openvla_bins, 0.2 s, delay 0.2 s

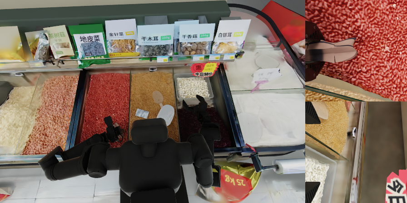R 274 -35 1298, -36 -64 68, 93 -33 17, 108. L -254 237 1297, -3 22 98, 93 -36 10, 35. Camera 1281, -1 -52 -85

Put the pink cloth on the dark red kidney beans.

126 129 127 128 127 126 255 142 111 123 143 151 161 0
